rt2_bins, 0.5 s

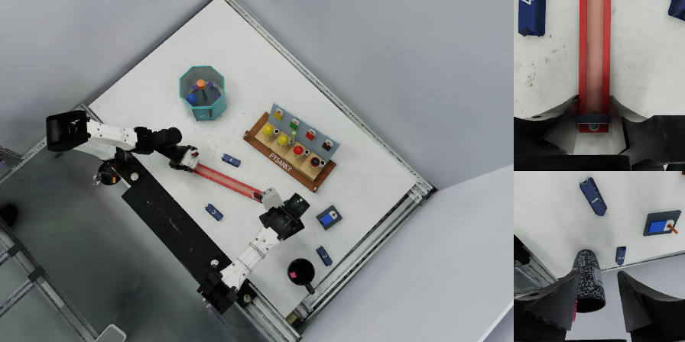R 250 -321 177, 11 4 -99, 96 -24 10, 51. L 185 100 20, 26 -70 -66, -93 -37 3, 40. Camera 116 -321 1487, 15 16 -98, 72 -70 0

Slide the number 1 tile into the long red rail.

0 139 144 89 122 137 190 109 128 128 127 129 128 128 255
